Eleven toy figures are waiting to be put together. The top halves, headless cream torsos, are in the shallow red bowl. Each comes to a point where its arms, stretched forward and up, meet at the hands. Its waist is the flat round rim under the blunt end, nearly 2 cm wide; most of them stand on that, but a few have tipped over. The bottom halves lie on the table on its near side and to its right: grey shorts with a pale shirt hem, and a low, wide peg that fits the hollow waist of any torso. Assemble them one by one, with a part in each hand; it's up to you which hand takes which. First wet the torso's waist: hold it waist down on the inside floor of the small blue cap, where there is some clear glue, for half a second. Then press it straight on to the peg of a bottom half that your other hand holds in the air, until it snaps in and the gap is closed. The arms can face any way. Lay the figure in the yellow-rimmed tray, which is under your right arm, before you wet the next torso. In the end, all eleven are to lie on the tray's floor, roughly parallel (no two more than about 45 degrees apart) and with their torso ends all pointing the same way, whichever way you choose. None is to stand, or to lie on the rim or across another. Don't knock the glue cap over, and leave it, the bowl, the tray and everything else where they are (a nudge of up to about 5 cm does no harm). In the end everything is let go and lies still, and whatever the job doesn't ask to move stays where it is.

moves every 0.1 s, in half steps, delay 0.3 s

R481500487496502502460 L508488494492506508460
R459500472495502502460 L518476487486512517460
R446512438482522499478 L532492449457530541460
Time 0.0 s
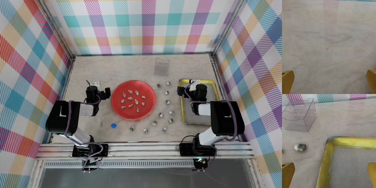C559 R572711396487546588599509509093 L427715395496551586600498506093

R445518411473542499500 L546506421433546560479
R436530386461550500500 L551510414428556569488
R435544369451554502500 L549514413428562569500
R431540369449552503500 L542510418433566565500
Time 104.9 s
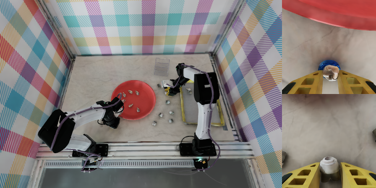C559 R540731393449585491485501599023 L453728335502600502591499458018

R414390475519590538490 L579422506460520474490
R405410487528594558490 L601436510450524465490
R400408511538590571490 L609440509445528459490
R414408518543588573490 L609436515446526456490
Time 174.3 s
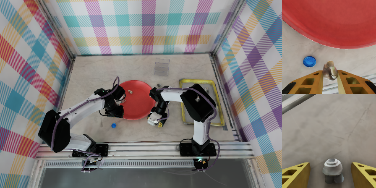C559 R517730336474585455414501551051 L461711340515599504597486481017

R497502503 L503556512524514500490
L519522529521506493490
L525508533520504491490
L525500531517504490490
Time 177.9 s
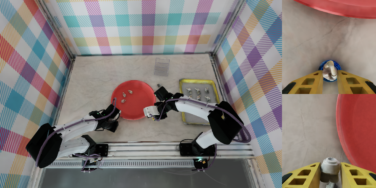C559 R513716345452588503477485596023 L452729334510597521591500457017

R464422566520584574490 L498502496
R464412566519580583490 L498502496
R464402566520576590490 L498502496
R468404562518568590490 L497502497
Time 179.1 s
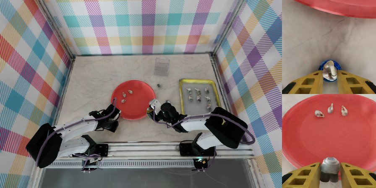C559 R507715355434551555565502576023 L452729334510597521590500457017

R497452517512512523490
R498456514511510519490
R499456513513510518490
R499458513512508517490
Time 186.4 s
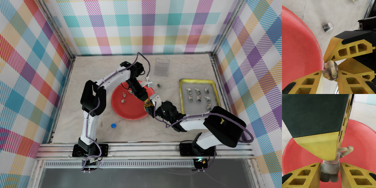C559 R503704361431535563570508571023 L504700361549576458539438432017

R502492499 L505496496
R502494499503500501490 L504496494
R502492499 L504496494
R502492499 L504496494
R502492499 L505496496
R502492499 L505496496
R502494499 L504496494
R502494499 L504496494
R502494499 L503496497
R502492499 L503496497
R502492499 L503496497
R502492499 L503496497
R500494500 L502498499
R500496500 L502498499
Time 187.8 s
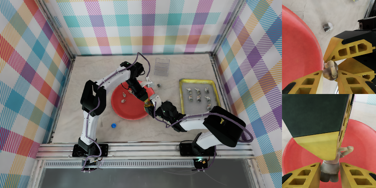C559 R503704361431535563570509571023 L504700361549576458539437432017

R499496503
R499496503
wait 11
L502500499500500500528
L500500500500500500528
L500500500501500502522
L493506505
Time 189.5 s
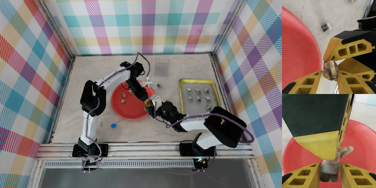C559 R504704360431535563569508572023 L504700361550576458538437433019

L491506509502498505500
L491506509502498505500
L491506509502498505500
L491506509502500505500
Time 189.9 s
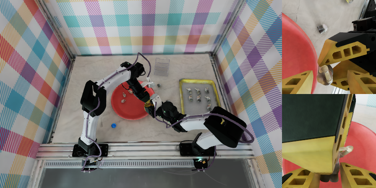C559 R503703361430534563569508572023 L505699359551574456536435433043

R510518487 L485490520504500505500
R523534477497500499490 L477472532504500505500
R569546478488504492490 L457488561525520507500
R610556482476508485490 L434520584542538512500
R654578462448506471490 L411570594558558531500
R677618430418500453490 L397602598565568548500
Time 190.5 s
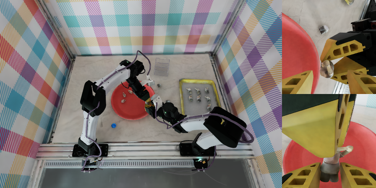C559 R505705359430534563569508572023 L505695362551576460536439430043

R680628427412498445490 L407602602568572551489
R676626433415500441490 L423590613571574547489
R673584452425506450490 L439584619566570541494
R658542467439508461490 L449586621560566537500
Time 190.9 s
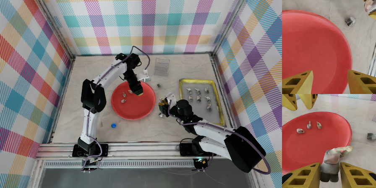C559 R528706361441546566578511562023 L494699376535590475522466408041

R645538471444508468490 L453592602545552533500
R641548473443510470490 L457600580531540530500
R642556470447514473490 L464600547513526525500
R644552474453518473490 L474594525504518520500
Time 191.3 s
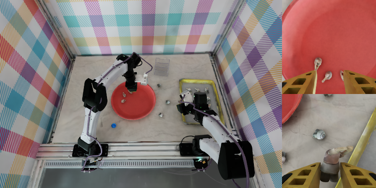C559 R560714364466574558589505546023 L485706390514599497493498400033

R616556475462516479490 L482572514499510513500
R585564474468512488490 L486556513500506511500
R540564471476504495490 L491546515501504506500
R517558479484502498490 L490544513499502507500
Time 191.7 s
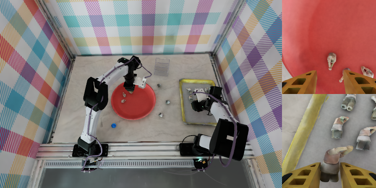C559 R585720365485588546595499533023 L481715395505600504480505402033

R502540486491500500490 L491544509499500507500
R497534479490500502490 L491542509497500508500
R492530473486500504490 L490538507496500506500
R491530469485500505490 L492526506
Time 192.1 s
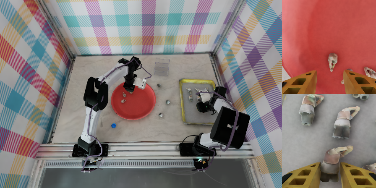C559 R593726365491591540596497529023 L481716395505600505478506403033

R489532465484502507490 L495508504
R489530465484502507490 L499498503
R490528467485502506490 L503496501
R494516476489502505490 L502496499
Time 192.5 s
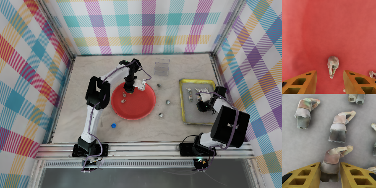C559 R594726366492591541595495530023 L480722396502600503478503403033

R496510482493502503490 L502496499
R496506486495500502490 L502496499
R495504489 L502496499
R497502493 L502496499
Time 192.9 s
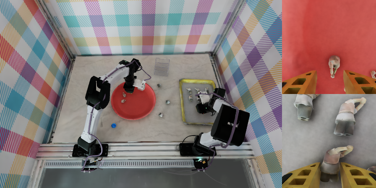C559 R593729364491592538595498530023 L479722396502600504478504403033

R498502496 L502496499
L502496499
L502496499
L502496499
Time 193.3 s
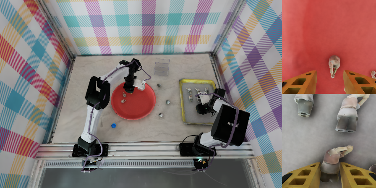C559 R593730362490593536596499529023 L480722397502600504478504403033

L502496499
L502496499
L502496499
L502496499
L502496499
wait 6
R499500498498500501521 L497510497498498501500
R499500498498500501521 L496520495496498502500
R500500500500500500518 L493532494493498505500
R502496504 L493544490492496506500
R502496504 L493548490490496507500
R502496504 L493550488490498507500
R500496504 L491544491492498506500
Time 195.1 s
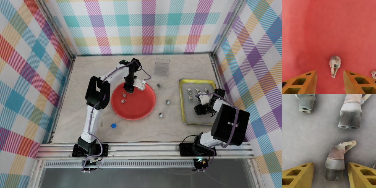C559 R593730361489593535596500530042 L480722397502600504478504403033

R501496506 L492536492493498505500
R502496505 L492530492495498504500
R502496504 L494530492495498504500
R502496504 L494530492495498504500
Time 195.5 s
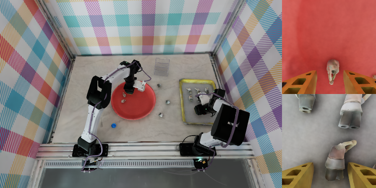C559 R593730361489593534596500530042 L479725396500600501478501403033

R502496504 L494530492495498504500
R502496505 L492530492495496502500
R502496505 L493528494495498502500
R502496505 L497522497
R502496505 L499510503
R502496505 L502500504
R500496504 L502498504
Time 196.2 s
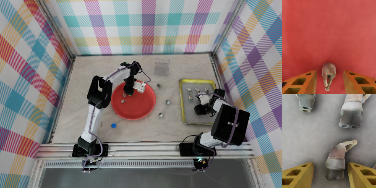C559 R593731361489593534596500530042 L478728395499600498478498403033

R502496504 L501496502
R501496502 L501496502
hold
hold
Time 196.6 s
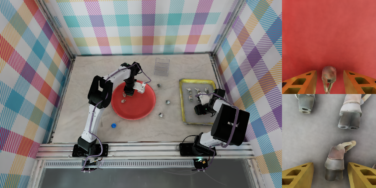C559 R593730361490593535596500530042 L479729395499600498478498402033

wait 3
R500478500 L500498500500500500467
R498454501 L500498500500500500467
R474432520496516502500 L500498500500500500484
R448422541493532503500 L498498501500500500484
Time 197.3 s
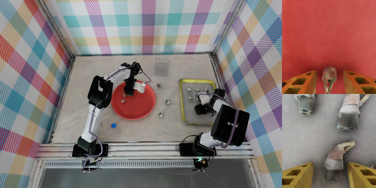C559 R593730362490593536596499530042 L479729395499600498478498402025

R424442560489578505509 L498498501500500500484
R419468564488624507509
R423496563488638507505 L505472507505500498490
R429516567489640505500 L507448512513500494490
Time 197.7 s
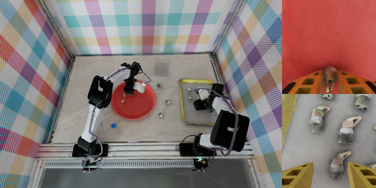C559 R588720367493592539597497526044 L478729395499600498478498402017

R428520560493636499500 L490412474508480494490
R427514552497628493500 L474378437505462496490
R437508545503624488500 L457382392506422493490
R448506541506620484500 L448408363505388491490
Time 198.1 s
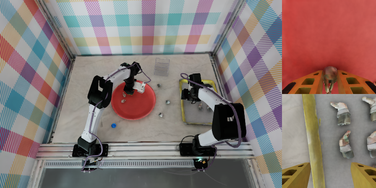C559 R571718378506594534598501480050 L478729395499600499479498402017

R451508537509614481500 L448454357504378489490
R448512532509608476500 L464480380511380484490
R440512537513598475500 L475488393514386483490
R432514543514590472500 L475486395514388483490
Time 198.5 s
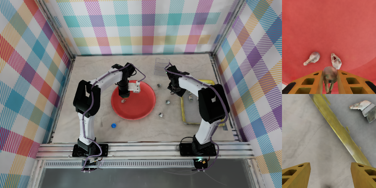C559 R554718391522593530575504434050 L469715378499600499517499401017

R427510557521572482500 L471494390514396483490
R426508566526558489500 L468508383511406484490
R466522532514540487500 L474536402510428487490
R502538504503528483500 L484554430510446487490
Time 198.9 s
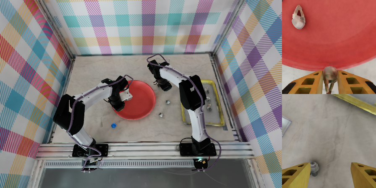C559 R536718405534590527541511410050 L460714355501600501566500425017

R530546474490518478500 L496558467509466491490
R532540473490512478500 L502550490508480494490
R529536476491508480500 L513524510510490493490
R527534477489506481500 L515510515510496493490
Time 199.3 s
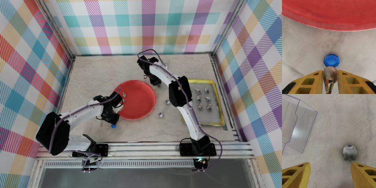C559 R525718414535588532524524406050 L452721336501600501588499452017

R525534478489504481500 L514504511508500494490
R524532481489504481500 L510504507505502498490
R522530481490504483500 L508504503
R515522485492502486500 L507504501
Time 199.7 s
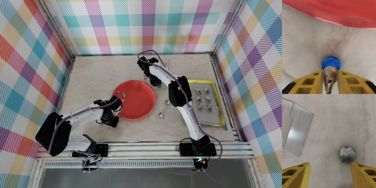C559 R526719414537588531522524405050 L452725335503600502591498459017

R507506490497500493500 L505504502
R500494496
R496492500
R497494499
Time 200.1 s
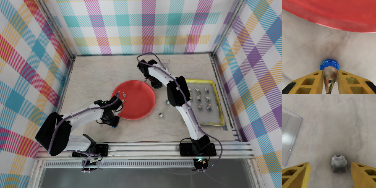C559 R529723411544586526521518404050 L453726336504600503591498458017

R498494501
R498494501
R498494501
R498496501
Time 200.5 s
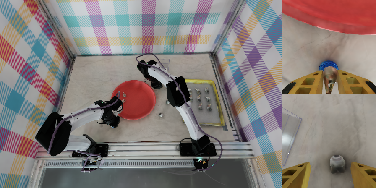C559 R529724411545585526522517404050 L454726336504600504591498458017

R498496501
R498496501
R498496501
R498496501
R498496501
R499494503
R499494503
R499494503
R499494503
R499494503
R499494503
R496504502500500500500 L495510493495500504490
R496514500497498499500 L490520487489500509490
R497526497495498498500 L490522487487500510490
R498536495494498496500 L491520489491500509490
R497542493491498495500 L495512493493500505490
R499546492491498495500 L496508495
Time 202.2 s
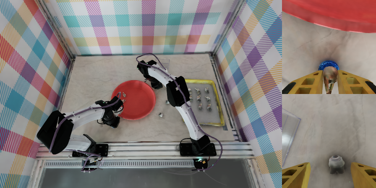C559 R530724411546585525522517404050 L453728335502600501591499458017

R499548492491498495500 L497506497
R499550492491498495500 L497504497
R499548492491498495500 L497504497
R499548494491498495500 L497504497
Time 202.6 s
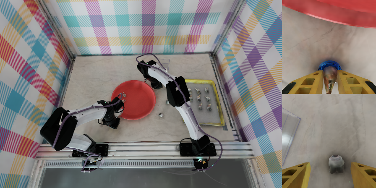C559 R529724410546585525522517404050 L452729334499600498591500458017

R498546495491498495500 L497504497
R498546495491498495500 L497504497
R499546494491498495500 L497504499
R498540496494500496500 L497504497
R497526499 L497504499
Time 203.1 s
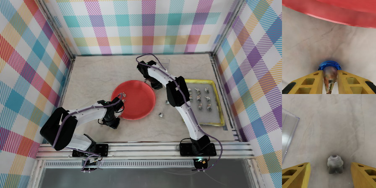C559 R529724410546585525522516404050 L452729334499600498591500458017

R496508502 L497504497
R495498504 L497504499
R498496505 L497504497
R498496505 L497504497
